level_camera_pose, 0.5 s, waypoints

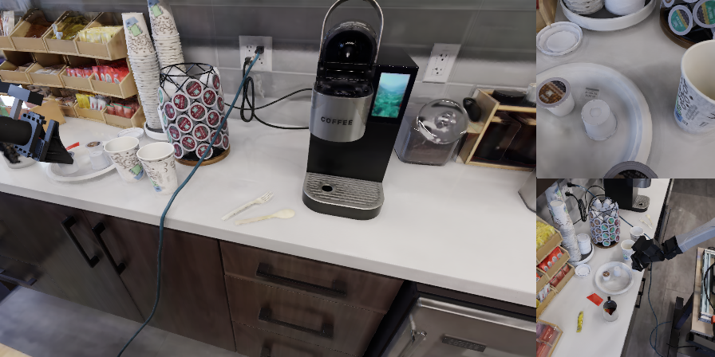R -538 358 583, 39 62 68, 87 1 -50, 48. Camera 453, 0 59 81, 100 0 0
R366590396539562568587501450048

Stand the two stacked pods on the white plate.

R350588421540562567584503446042
